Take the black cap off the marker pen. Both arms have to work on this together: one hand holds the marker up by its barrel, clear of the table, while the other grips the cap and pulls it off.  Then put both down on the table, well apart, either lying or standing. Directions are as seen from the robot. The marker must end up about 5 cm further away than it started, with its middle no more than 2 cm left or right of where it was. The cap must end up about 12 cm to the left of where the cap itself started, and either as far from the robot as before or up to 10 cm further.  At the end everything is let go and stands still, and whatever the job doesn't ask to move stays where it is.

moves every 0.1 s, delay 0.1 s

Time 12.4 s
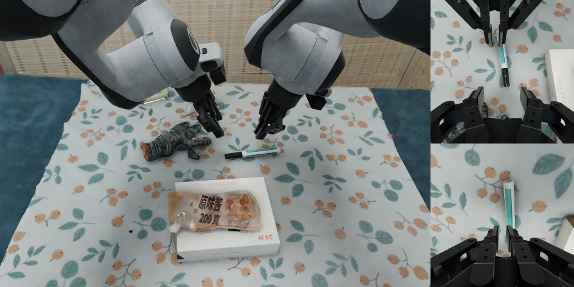C545 R532652412469595499510503401017e555521319 L507642408546589502506499400051e450519315

R509516493497494500524 L500501498
R508515494497495500516 L500501498
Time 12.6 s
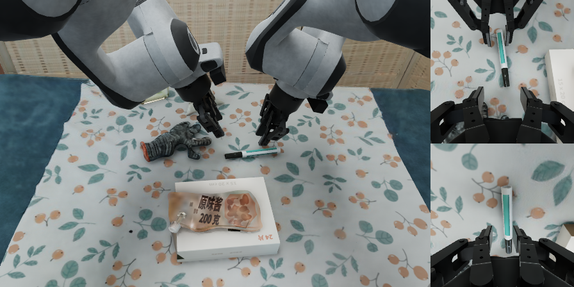C545 R534655410470595498513502401033e555522320 L507642408546589502506499400051e450519315

R506514496498496500508 L500500498
R505513497498496500500
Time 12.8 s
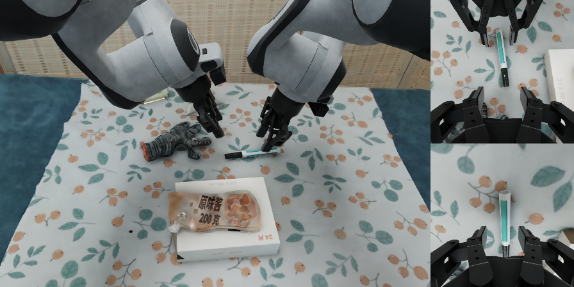C545 R535658410470595496515501401045e555523321 L507642407546589501506499400051e450519315

R504511497498497500500
R504510499
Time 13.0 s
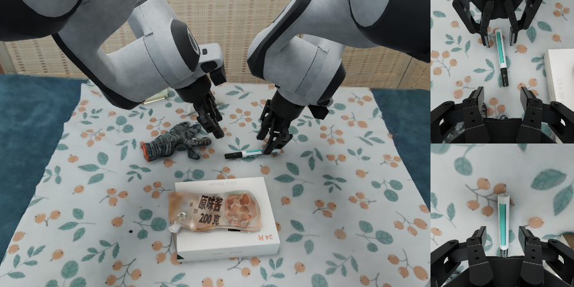C545 R535660409470595495517501401045e555524322 L507642407546589501506499400051e450519315

R503509499
R503509500
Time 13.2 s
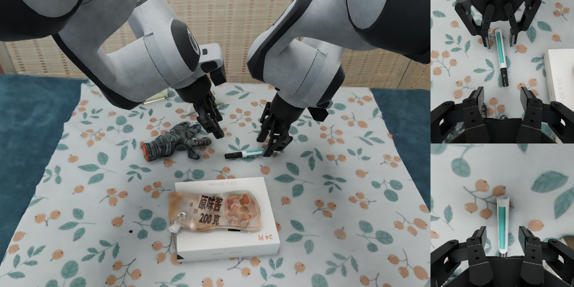C545 R535661409470595495518500402045e555525323 L507642407546589501506498400051e450519315

R503509500
R502508500
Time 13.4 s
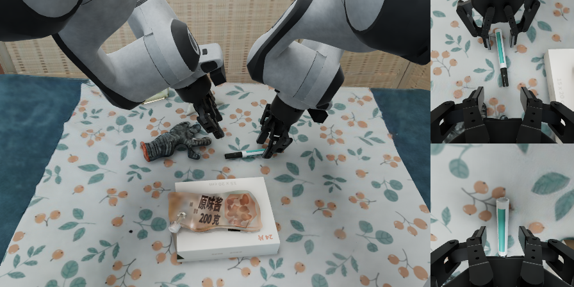C545 R535662409470595494518500402045e555525324 L507642407545589501506498400051e450519315

R502505501
R502502501
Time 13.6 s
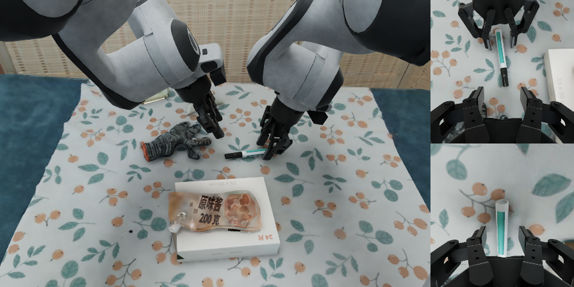C545 R536664409470595494518499402045e555526325 L507642407545589501506499400051e450519315

R502500501
R502500501
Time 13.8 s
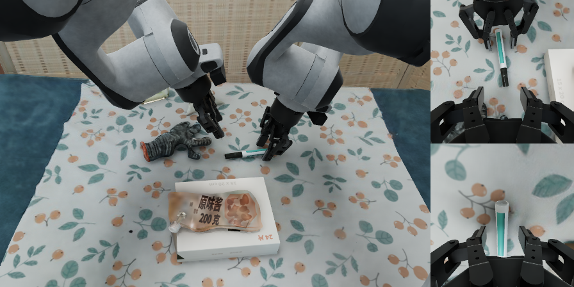C545 R536664409470595493518499402045e555526325 L507642407546589501506499400051e450519315

hold
hold
hold
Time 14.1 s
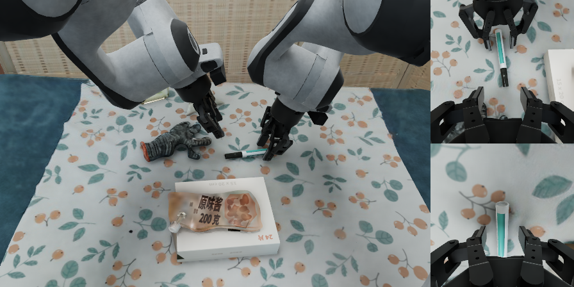C545 R536664409470595494518499402045e556526325 L507642407546589501506499400051e450519315

hold
hold
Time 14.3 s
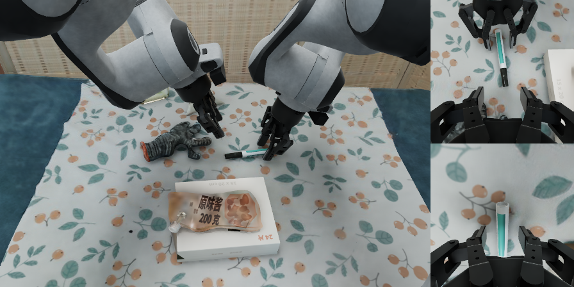C545 R536664409469595494518499402045e556526325 L507642407546589501506498400051e450519315

hold
hold
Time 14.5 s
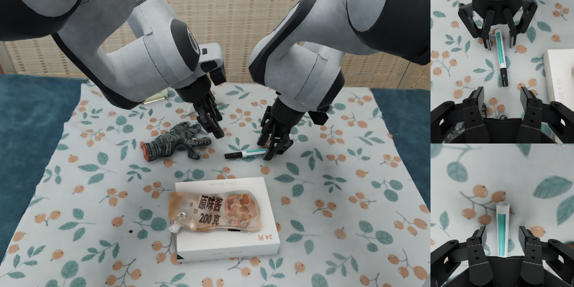C545 R536664409469595494518500402045e556527325 L507642407546589501506498400051e450519315

hold
hold
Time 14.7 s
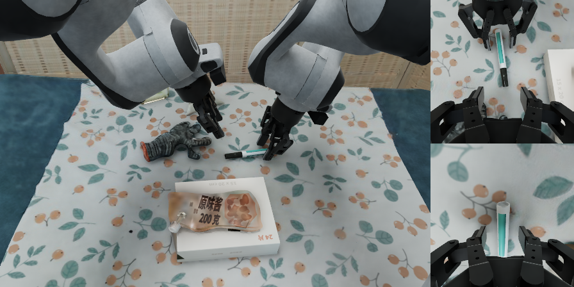C545 R536664409470595494519500402045e556527325 L507642407546589501506498400051e450519315

hold
R500500500500500500460
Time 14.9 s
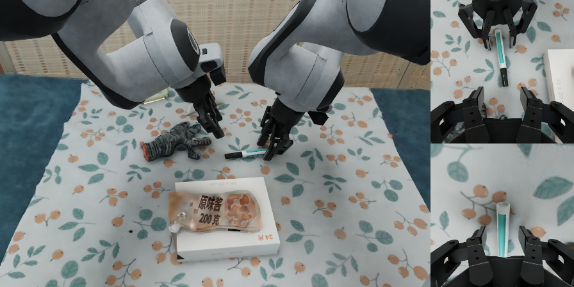C545 R536664409470595494519500402045e556527325 L507642407546589501506498400051e450519315

R500499501501500501460
R500499501501500501460
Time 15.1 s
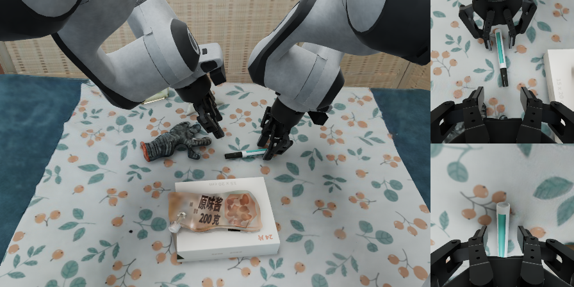C545 R536664409470595494519500402037e556527325 L507642407546589501506498400051e450519315

R500499501501500501467
R500500500500500501476
